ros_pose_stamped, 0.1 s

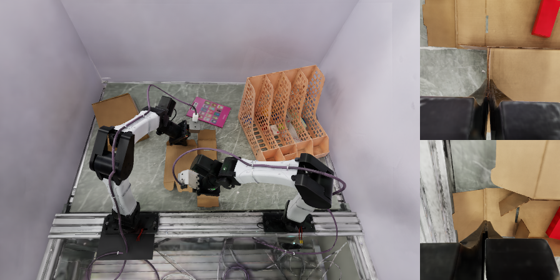R 108 19 54, -3 42 -91, 100 4 -2, 0. L 326 108 74, 0 -68 -74, -100 -2 1, 1. Camera -186 43 943, 52 -4 -85, -1 -100 4
right_pose: {position: {x: 0.1077, y: 0.0192, z: 0.0542}, orientation: {x: -0.677, y: -0.703, z: -0.145, w: 0.162}}
right_gripper: {position: 0.0000}
left_pose: {position: {x: 0.3261, y: 0.1084, z: 0.0741}, orientation: {x: 0.666, y: -0.652, z: 0.256, w: 0.258}}
left_gripper: {position: 0.0008}

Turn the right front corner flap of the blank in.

right_pose: {position: {x: 0.1070, y: 0.0363, z: 0.0562}, orientation: {x: -0.680, y: -0.696, z: -0.158, w: 0.166}}
left_gripper: {position: 0.0000}
